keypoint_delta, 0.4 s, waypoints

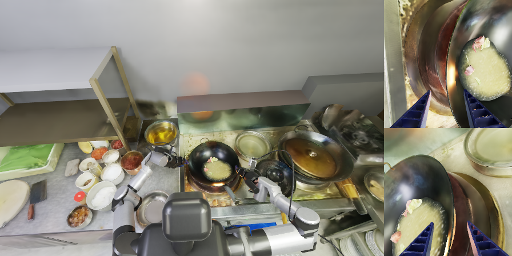R 311 1060 600, -16 53 83, 90 43 -10, 47. L -71 1070 635, 56 75 35, 80 -60 4, 47. Camera 1227, -2 73 68, 100 2 0

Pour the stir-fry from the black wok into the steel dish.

R497527542520506500484488504 L530543516485509501517486503
